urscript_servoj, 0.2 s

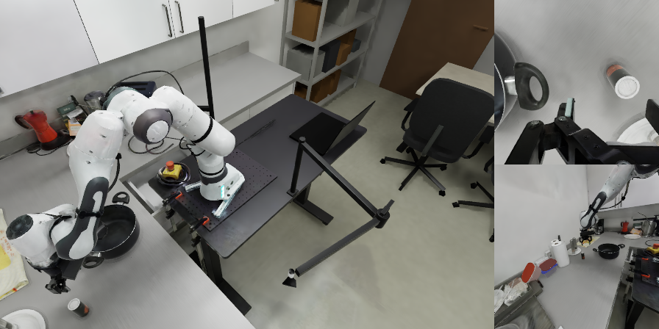R joints 6 32 -7 -108 4 141 48, 643 -6 198, 1 0 -100, 76 65 1, 71. Camera 498 707 1187, -50 -48 -72, -70 72 0
servoj([0.1091, 0.5516, -0.1304, -1.8770, 0.0633, 2.4525, 0.8300])
rq_move(39)

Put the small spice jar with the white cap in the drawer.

servoj([0.1287, 0.6127, -0.1282, -1.7877, 0.0694, 2.4088, 0.8792])
rq_move(38)
